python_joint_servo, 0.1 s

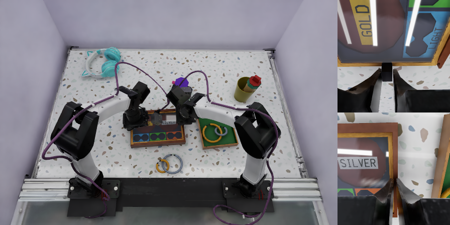R joints 44 106 70 -35 14 38, 284 -53 40, 39 4 -92, 8 -100 -1, 7. L joints -29 100 63 -51 3 56, 261 180 38, 0 -7 -100, -100 -7 1, 16. Camera -170 24 964, 48 -1 -88, 0 -100 1
right.servo_j([0.775, 1.850, 1.224, -0.615, 0.250, 0.655])
right.gripper.move(0.007)
left.servo_j([-0.513, 1.741, 1.103, -0.891, 0.058, 0.984])
left.gripper.move(0.016)

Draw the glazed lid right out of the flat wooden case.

right.gripper.move(0.000)
left.servo_j([-0.453, 1.703, 1.062, -0.891, 0.057, 1.036])
left.gripper.move(0.000)
